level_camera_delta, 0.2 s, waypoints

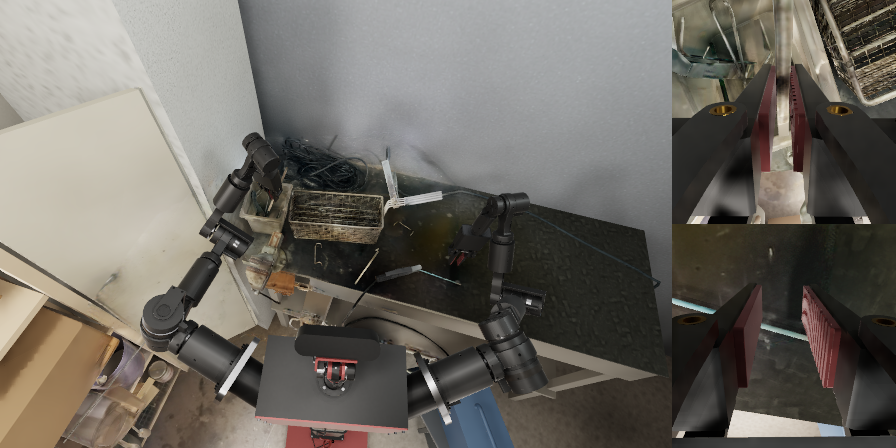R 480 1222 592, -3 100 -2, 100 2 -9, 25. L -202 1083 777, 3 98 19, 87 7 -48, 8. Camera 1314, 2 85 52, 100 -2 0

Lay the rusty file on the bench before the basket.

R500500501500500500501 L519500492500500500492
